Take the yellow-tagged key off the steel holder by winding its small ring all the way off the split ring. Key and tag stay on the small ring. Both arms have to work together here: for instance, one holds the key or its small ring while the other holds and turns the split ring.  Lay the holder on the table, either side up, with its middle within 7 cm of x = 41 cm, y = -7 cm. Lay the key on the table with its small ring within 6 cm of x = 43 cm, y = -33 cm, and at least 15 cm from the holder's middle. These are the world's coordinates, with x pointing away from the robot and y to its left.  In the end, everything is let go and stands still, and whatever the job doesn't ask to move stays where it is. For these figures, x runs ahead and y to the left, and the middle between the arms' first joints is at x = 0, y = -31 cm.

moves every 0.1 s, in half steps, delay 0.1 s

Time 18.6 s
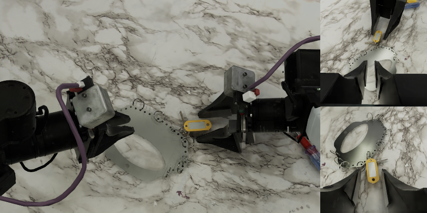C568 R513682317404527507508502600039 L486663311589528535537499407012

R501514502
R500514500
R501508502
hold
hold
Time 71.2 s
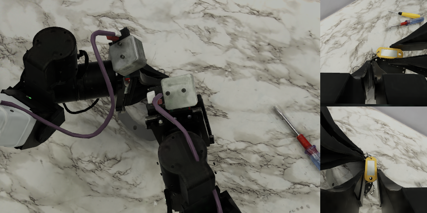C568 R505663324496522598597477509020 L502665331596515523523498403002

R511508485497504497490 L497506499
R511508485497504497490 L496506500
R511508485497504497490 L496506500
R511508485496504495490 L496506500
R511508485496504495490 L497506499
R511508485496504495490 L497506499
R511508485497504497490 L496506500
R511508485497504497490 L496506500
R511508485497504497490 L497506499
R511508485497504497490 L496506500
R511508485496504495490 L496506500
R511508485497504497490 L497506499
R511508485496504495490 L497506499
R511508485497504497490 L496506500
R511508485497504497490 L497506499
R511508485497504497490 L497506499
R511508485497504497490 L497506499
R511508485497504497490 L496506500
R511508485496504495490 L496506500
R511508485496504495490 L496506500
R511508485496504495490 L496506500
R511508485497504497490 L497506499
R511508485497504497490 L496506500
R511508485497504497490 L496506500
R511508485496504495490 L497506499
R511508485496504495490 L496506500
R508510484496504495490 L496506500
R504512483497504497490 L496506500
R501514482497504497490 L496506500
R499514481497504497490 L496506500
R499516481497504497490 L497506499
R496516480494504496490 L496506500
R497516482494504496490 L496506500
R499516481494504496490 L497506499
R499516481494504496490 L496506500
R499516481494504496490 L496506500
R499516481494504496490 L496506500
R499516481494504496490 L497506499
R499516481494504496490 L496506500
R499516481494504496490 L496506500
R499516481494504496490 L497506499
R499516481494504496490 L496506500
R499516481494504496490 L496506500
R499516481494504496490 L496506500
R499516481494504496490 L496506500
R495518478494504496490 L496506500
R494520474494504496490 L496506500
R492520471494504496490 L496506500
R494522470494504496490 L496506500
R495522472495504498490 L496506500
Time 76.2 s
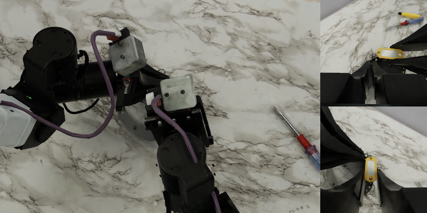C568 R505663323496521598597476509020 L502665331596515522523498403002

R496520474495504498490 L496506502
R496520474494504496490 L496506502
R496520476494504496490 L496506502
R496522476494502496490 L494506502
R496522476494502496490 L494506502
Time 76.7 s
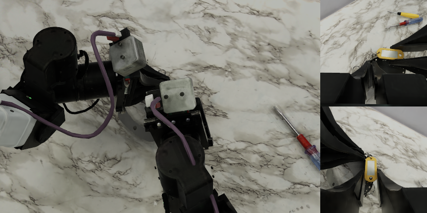C568 R505663323497521598597476508020 L502665331596515522522498403002

R496522476494502496490 L494508502
R494520476494502496490 L494506502
R494520476494502496490 L494506502
R494520476494502496490 L494506502
R494520476494502496490 L494508502
R494522476494502496490 L495506504
R494522476494502496490 L494506502
R502520480494502496490 L494506502
R508518482494502496490 L494506502
R508518482492502497490 L495506504
R508516484492502497490 L495508504
R514516486492502497490 L494508502
R514516486492502497490 L495506504
R516516487492500497490 L495506504
R519516488492500497490 L495506504
R521516489492500497490 L494506502
R523514488494502496490 L494508502
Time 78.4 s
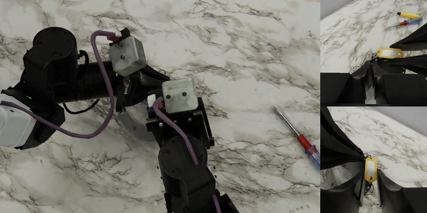C568 R506663323496520598597477509020 L502665331596515522522498403002

R522514486494502496490 L494506502
R521514487494504496490 L494506502
R521514487493504494490 L496506502
R521514487493504494490 L494506502
R521514487493504494490 L496506502
R521514487494504496490 L496508502
R521514487494504496490 L494506502
R521514487494504496490 L494506502
R521514487491504495490 L496506502
R521514487491504495490 L496506502
R521514487491504495490 L496506502
R521514487491504495490 L494508502
R521514487492504497490 L494506502
R515514485491504495490 L496506502
R510514483491504495490 L496506502
R506514482491504495490 L496506502495500515499
R500514480491504495490 L496506502494500526499
